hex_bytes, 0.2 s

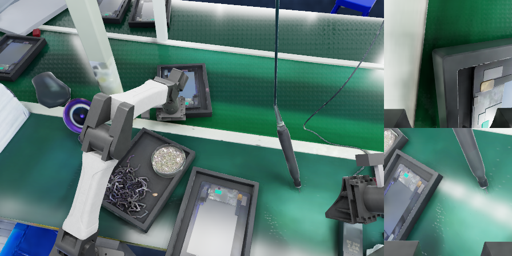R 345 625 206, -51 77 38, 86 42 29, 20. L -31 754 637, -1 92 40, -1 -40 92, 34. Camera 771, 0 80 60, 100 0 0

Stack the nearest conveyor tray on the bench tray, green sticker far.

800800800800800800BA17E68087F38027F0806FFF
